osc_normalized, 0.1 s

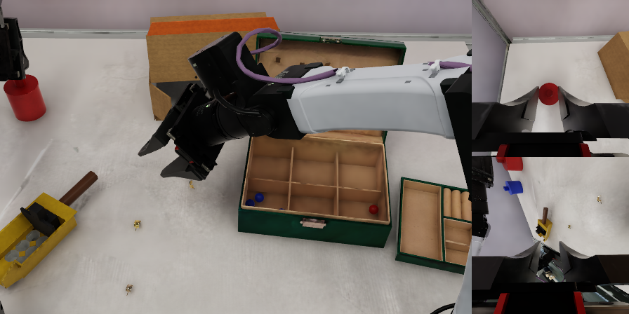R 263 107 138, 36 66 -66, -15 -66 -74, 41. L 510 396 121, 92 -2 -40, -3 -100 0, 39. Camera -246 -5 699, 67 0 -74, 1 -100 1

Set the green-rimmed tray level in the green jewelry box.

[-0.011, -0.082, 0.007, -0.031, -0.033, -0.014, 0.09, 0.000, 0.000, 0.000, 0.000, 0.000, 0.000, 0.02]
